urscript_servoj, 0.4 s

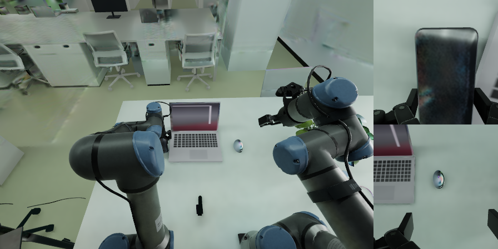R joints -72 -55 -112 -76 82 15, 380 -339 421, 47 0 -88, 0 -100 0, 88. L joints -87 -113 -106 -51 90 -11, 572 172 56, 0 0 -100, 22 -98 0, 69. Camera -64 18 935, 67 -1 -74, -4 -100 -2
servoj([-1.2636, -0.9583, -1.9610, -1.3247, 1.4303, 0.2613]) # right
rq_move(0) # right
servoj([-1.5258, -1.9700, -1.8546, -0.8940, 1.5734, -0.1890]) # left
rq_move(54) # left

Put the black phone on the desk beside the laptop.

servoj([-1.4574, -2.0141, -1.9016, -0.7973, 1.5733, 0.1388]) # left
rq_move(103) # left
